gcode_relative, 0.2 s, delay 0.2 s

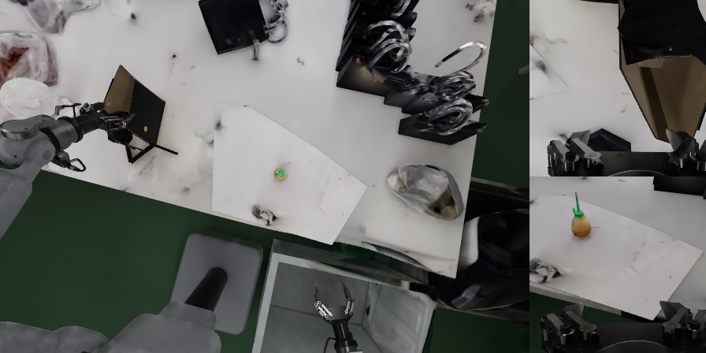R 299 -449 181, 74 30 -60, 37 -93 -1, 88. L 687 358 294, 63 -12 -77, 17 99 -1, 87. Camera 530 -156 1077, 8 2 -100, 25 -97 0

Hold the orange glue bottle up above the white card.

T2 G91 G1 X-1.0 Y-5.3 Z1.4 A0.0 B0.0 C0.0 S87.4
